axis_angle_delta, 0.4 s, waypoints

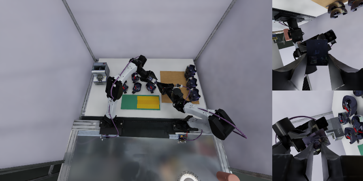R 289 -80 206, 89 43 -15, -22 11 -97, 15. L 309 -43 214, -21 -69 -69, 84 -49 24, 40. Camera -182 57 966, 47 5 -88, 4 -100 -3

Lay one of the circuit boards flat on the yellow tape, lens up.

right position: 0.0 -0.2 0.2; rotation: 0.54 -0.67 -0.51 0.7; gripper: 0.1
left position: -0.1 0.0 0.1; rotation: 0.67 0.00 -0.75 0.5; gripper: 5.4
